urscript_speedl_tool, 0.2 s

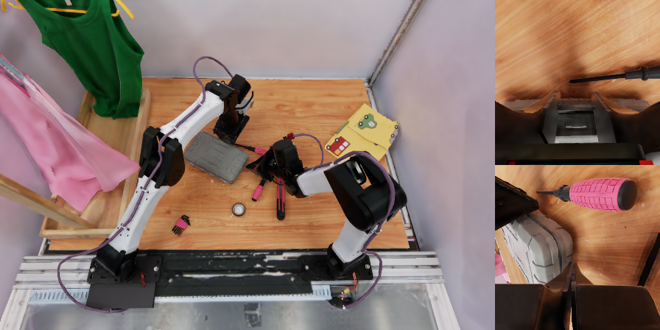R 24 819 429, -52 58 62, 59 77 -23, 0. L -54 814 531, 10 98 18, 87 0 -49, 39. Camera 844, 1 88 47, 100 -2 0

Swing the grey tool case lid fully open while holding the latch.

speedl(in_tool([-0.001, -0.040, 0.010, 0.09, -0.01, -0.01]), a=5) # right
rq_move(255) # right
speedl(in_tool([0.004, 0.019, -0.004, 0.03, 0.04, -0.03]), a=5) # left
rq_move(174) # left
